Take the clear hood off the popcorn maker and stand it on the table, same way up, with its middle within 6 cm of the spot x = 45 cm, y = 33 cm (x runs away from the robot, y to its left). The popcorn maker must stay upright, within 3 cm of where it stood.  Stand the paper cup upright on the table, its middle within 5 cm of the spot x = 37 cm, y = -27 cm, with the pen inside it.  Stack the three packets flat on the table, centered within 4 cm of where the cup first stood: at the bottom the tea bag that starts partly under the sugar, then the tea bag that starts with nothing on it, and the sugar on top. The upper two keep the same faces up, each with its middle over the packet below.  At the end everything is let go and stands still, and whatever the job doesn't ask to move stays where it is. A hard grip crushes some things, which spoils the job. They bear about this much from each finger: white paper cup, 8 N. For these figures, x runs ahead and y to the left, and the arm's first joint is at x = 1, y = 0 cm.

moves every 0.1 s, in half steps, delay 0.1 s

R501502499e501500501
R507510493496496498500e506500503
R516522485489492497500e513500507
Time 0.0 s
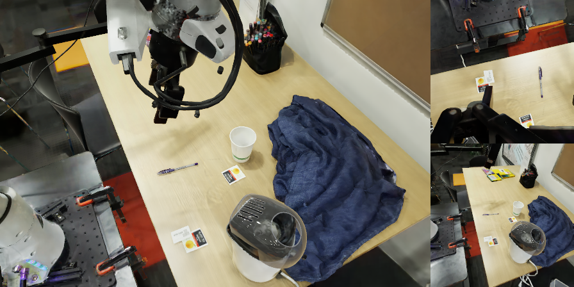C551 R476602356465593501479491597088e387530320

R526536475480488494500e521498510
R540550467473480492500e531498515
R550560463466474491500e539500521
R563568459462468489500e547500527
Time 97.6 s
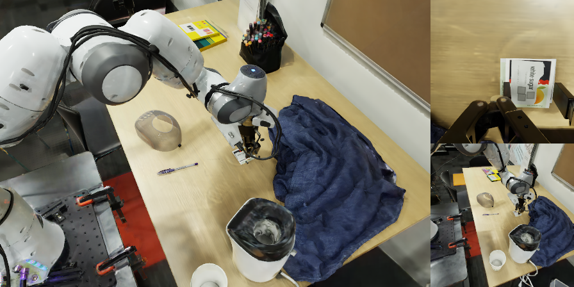C551 R530722420500600499454501589052e453583369

R506502500
R504498499
hold
hold
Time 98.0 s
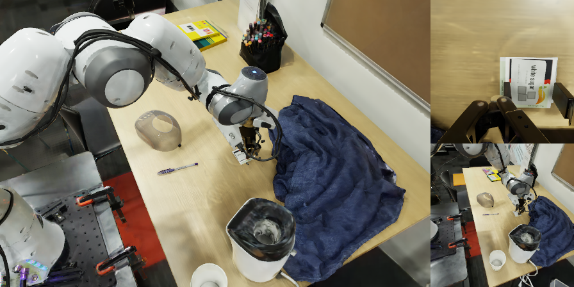C551 R531722420500600499454500589051e453584369

hold
hold
hold
hold
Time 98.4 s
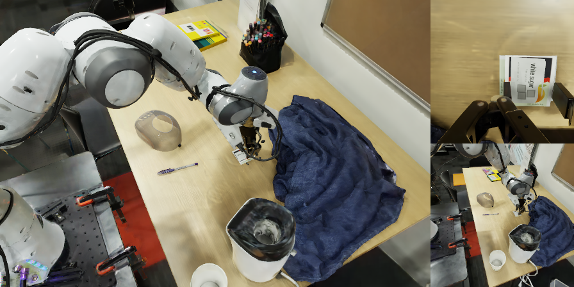C551 R531722421500600500454500589051e453583369

R497498497
R497498497
R497498497
R497498497
R497498497
R497498497
R497498497
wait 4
R494482497497500508500
R492466497495502515500
R476450492489506529500
R468438492486508538500
R451444492485512545484
R435456493485514548484
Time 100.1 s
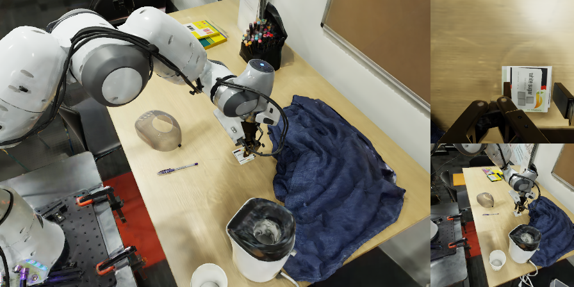C551 R527716418488599493455501589050e453582368

R421476492486516549486
R414488491486516549500
R413496492486516549500
R414502493485516548500
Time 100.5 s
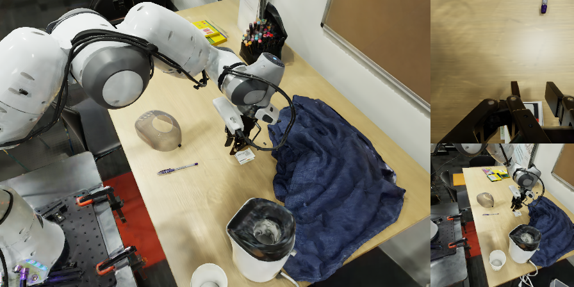C551 R514710413466593485459500591035e454582367

R414504496485518548500
R419504499487518545500
R443506507492514535500
R453506509494514531500
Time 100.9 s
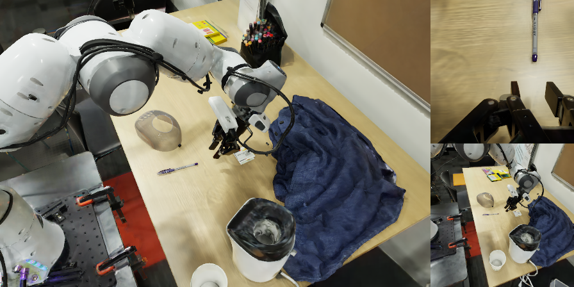C551 R501709409447582479463500593035e456585367

R459506509494514528500
R460506510494512528500
R466506513495512524500
R475506518497510520500
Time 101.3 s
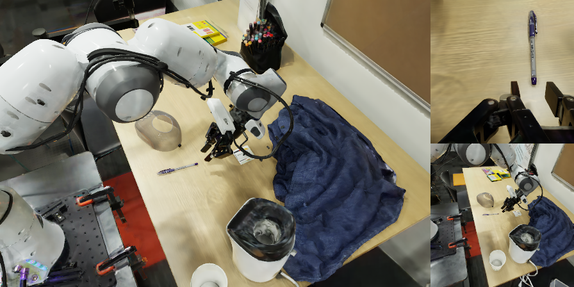C551 R494710407437574477466501594035e457589367

R480504519498510518500
R481504518498510516500
R483504517498512516500
R481504515498512516500
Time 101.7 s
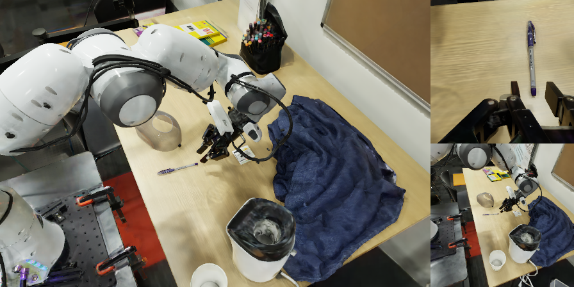C551 R491710406433570476467501594035e458592367

R481504515498510518500
R484504518498510516500
R491504520501510513500
R495502521501508510500
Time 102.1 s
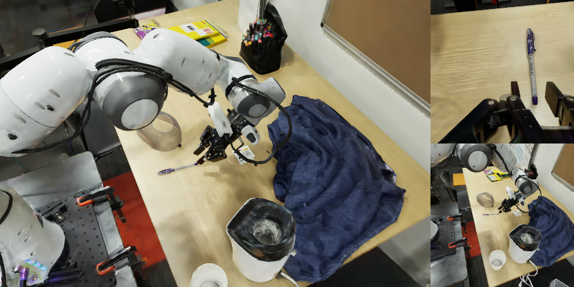C551 R489711406430567475468502595035e459594367

R498500521503508509500
R498498521501508507500
R498498521501508507500
R501500518501506504500
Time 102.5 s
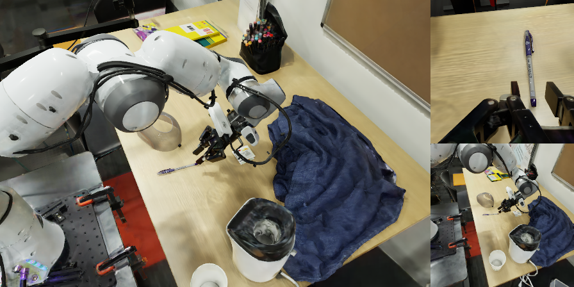C551 R487711406428565476469501595035e459595367

R507502516
R511498512
R510496507
R507494504
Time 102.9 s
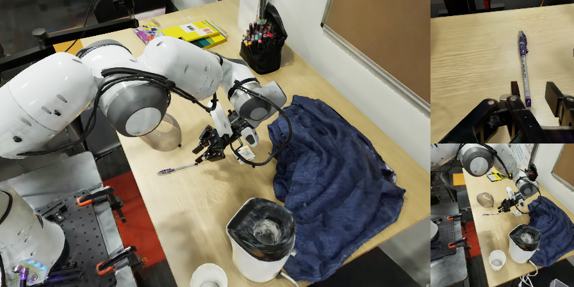C551 R488711408426564478471500596035e459598367

R501496501
hold
hold
R497500497
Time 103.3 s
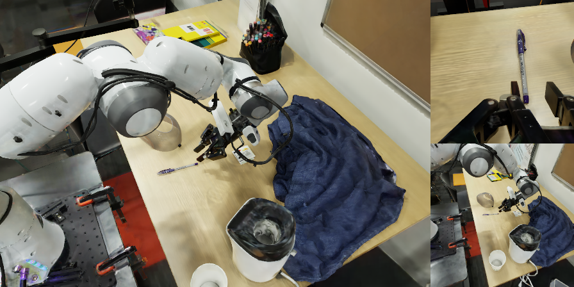C551 R488711409426564478472500596035e460598367

R497500497
R497500497
R497500497
R497500497
R497500497
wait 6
R485512495
R469524491500498500500
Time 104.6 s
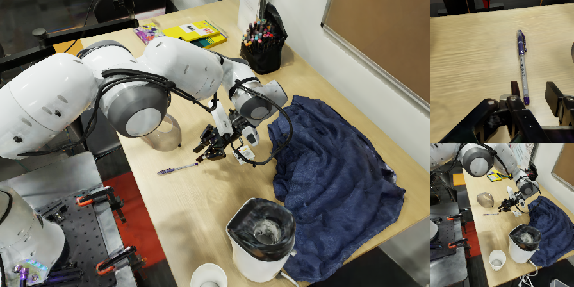C551 R488711408426564478472500596035e460598367

R459540489500496500500
R454548489
R468548492503494497500
R482546495503494497500
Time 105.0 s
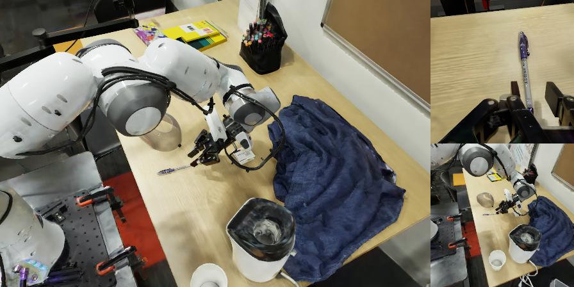C551 R482717407425563477471501596035e459598367

R496536498503496497500
R506532500504496496500
R508532500504496496500
R508534500503496497500
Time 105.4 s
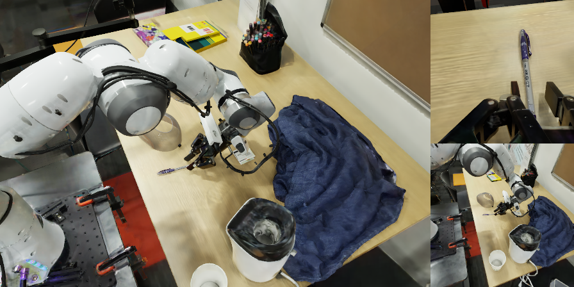C551 R480720406426563477471501596035e459598367

R508530500503496497500
R508526500503494497500
R510516502503494497500
R513506502504494496500
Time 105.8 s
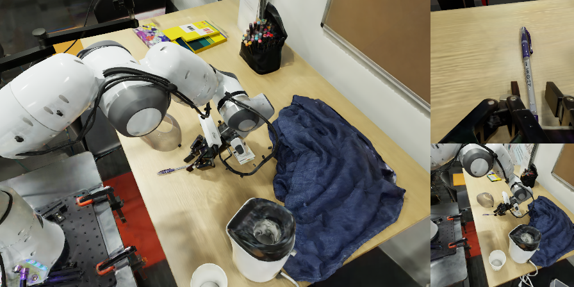C551 R479722406425563477471501596035e459599367

R513506502504494496465
R513506502504494496465
R513506502503494497467
R513506502503494497477
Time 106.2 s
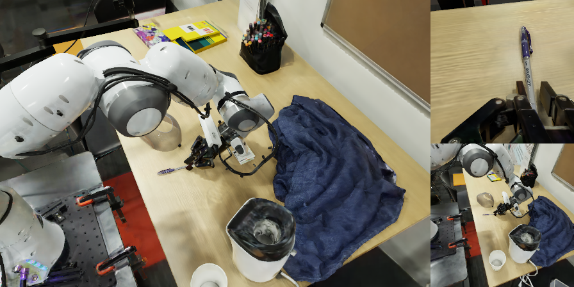C551 R479722406426563477471501596018e459599367

R511506500503496497487
R510506502503496497493
R507506502501498499493
R506506500501500499493
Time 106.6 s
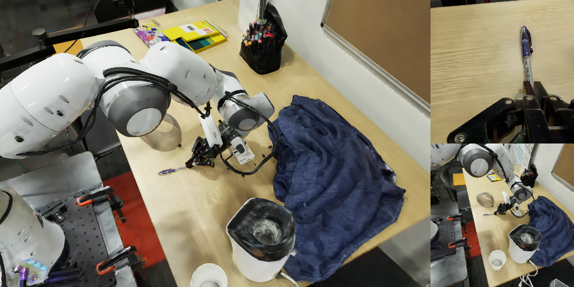C551 R480722406427564476469500595007e459599368

R504506502
R503506500
R503506500
R503506500
R503494500
R501480501
R501462501
R500444500
R496430498
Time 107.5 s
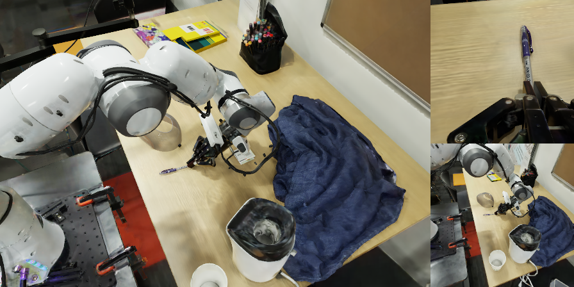C551 R481721407427565477469500595007e459598367

R490418495
R483430491
R476444487496500507493
R471458484494500508493
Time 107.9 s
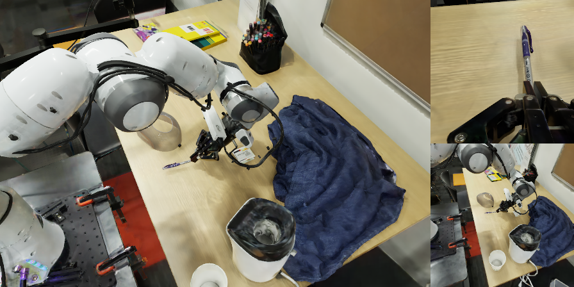C551 R484715408429567478469499595007e459594367

R469466482494500508493
R469468482494500508493
R474468484494500508493
R478470488496500507493
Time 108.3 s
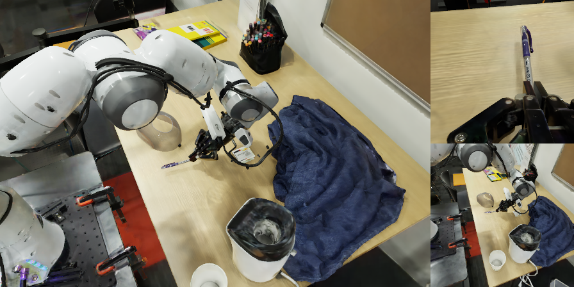C551 R482714407428566477469499595007e458592367

R487476493
R493486496
R497494497
R500502500
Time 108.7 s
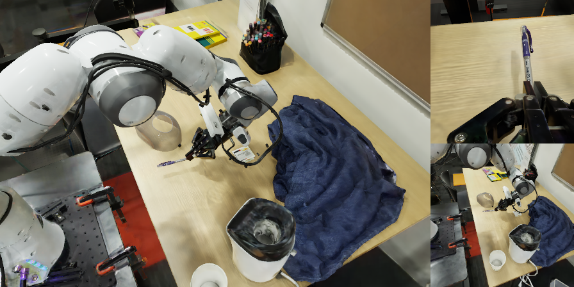C551 R481710406427564476469499595007e458590366

R501506501
R503506503
R503506503
R503506503
R503506503
R503506503
R503506503
R503506503
R506492483506496494493
R509480463513492490493
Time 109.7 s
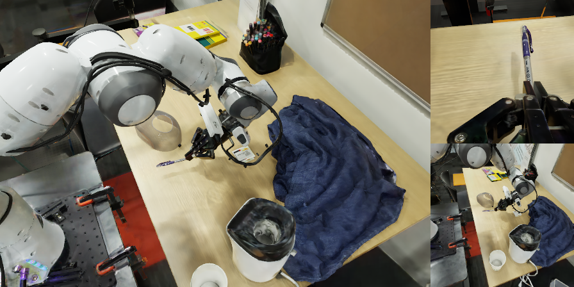C551 R480710406427564476469500595007e458589365

R510462441522488485493
R508444424526484481493
R502430412527482480493
R497424407529480478493
